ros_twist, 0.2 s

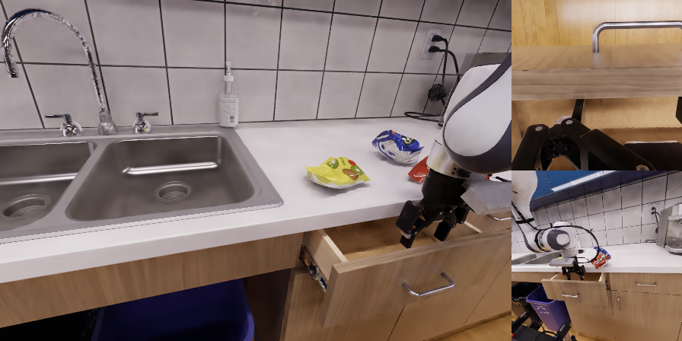R 452 -7 119, -1 0 -100, -5 100 0, 87. Camera 150 440 469, 86 -23 -45, -23 -97 5

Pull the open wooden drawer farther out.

twist: {linear: {x: 0.000, y: 0.000, z: 0.000}, angular: {x: 0.00, y: 0.00, z: 0.00}}
gripper: {position: 0.087}
